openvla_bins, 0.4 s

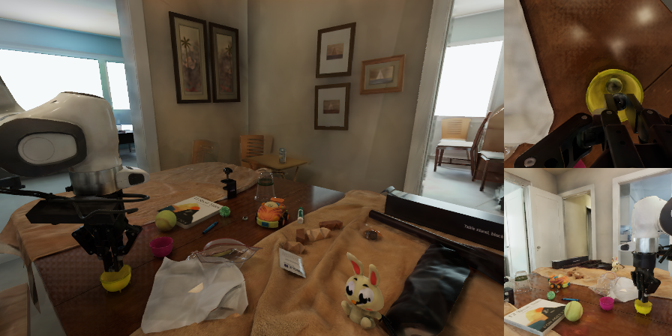R -295 205 527, 0 97 26, -100 0 0, 18. Camera 385, 0 -97 -25

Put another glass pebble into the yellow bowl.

128 134 129 128 128 128 0
